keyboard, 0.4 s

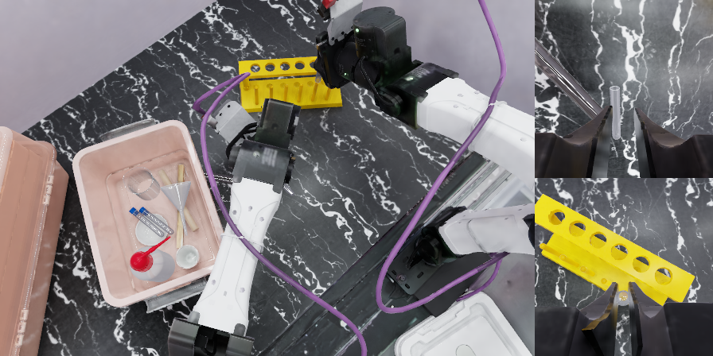R 106 617 433, -47 52 71, 83 0 55, 10. L 4 708 256, -15 88 45, 69 -23 68, 23. Camera 776, 0 95 30, 100 -1 0

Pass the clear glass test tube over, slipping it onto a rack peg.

R> a1 f10 w1 i2 j1 x10 L> d1 f1 x1
